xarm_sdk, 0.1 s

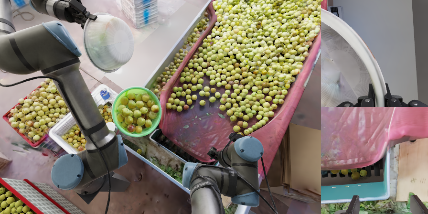R 404 -178 192, 2 0 -100, 1 -100 0, 70. L 478 553 525, 23 -97 9, -2 9 100, 13. Camera 146 -44 1049, 33 26 -91, 62 -79 0
right.set_servo_cartesian([403.8, -178.4, 192.2, 179.7, -1.1, 0.5])
right.set_gripper_position(675)
left.set_servo_cartesian([478.3, 552.8, 525.4, 84.9, 0.1, 13.3])
left.set_gripper_position(125)

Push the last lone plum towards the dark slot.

right.set_servo_cartesian([399.6, -219.1, 233.0, 180.0, -4.6, 0.5])
right.set_gripper_position(737)
left.set_servo_cartesian([478.3, 553.0, 525.5, 84.8, 0.1, 13.4])
left.set_gripper_position(0)
